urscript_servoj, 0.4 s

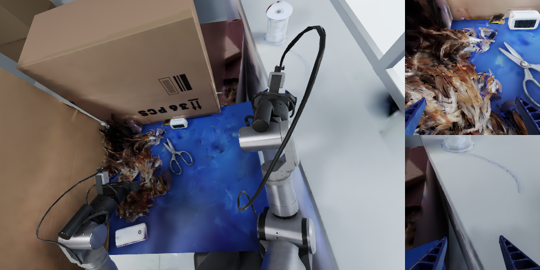R joints -44 -29 -12 -93 -2 76 -69, 611 -423 265, 80 -34 -49, -38 -92 2, 60. L joints -7 10 7 -137 13 83 91, 436 236 168, 79 -8 -60, -11 -99 -1, 103. Camera 252 -258 850, 39 19 -90, -12 -96 -25
servoj([-0.7603, -0.4983, -0.2079, -1.6152, -0.0423, 1.3178, -1.2088]) # right
rq_move(106) # right
servoj([-0.1204, 0.1715, 0.1288, -2.3915, 0.2347, 1.4545, 1.5934]) # left
rq_move(0) # left

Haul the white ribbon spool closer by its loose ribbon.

servoj([-0.8142, -0.5285, -0.2259, -1.4947, -0.0380, 1.2583, -1.2065]) # right
rq_move(108) # right
